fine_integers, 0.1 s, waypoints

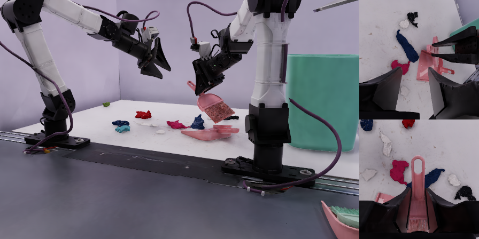R 338 -31 138, 35 78 -52, 93 -33 13, 22. L 321 99 201, 67 -61 -43, -34 -76 55, 46. Camera -676 -364 280, 90 37 -23, 38 -93 0
33769,-3106,13787,-19014,-14470,-11833,2186,32141,9945,20149,21990,-955,10630,4646

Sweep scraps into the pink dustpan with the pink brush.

36825,749,17796,-17553,-13788,-13808,4,34285,7565,21277,20337,-590,10607,4556
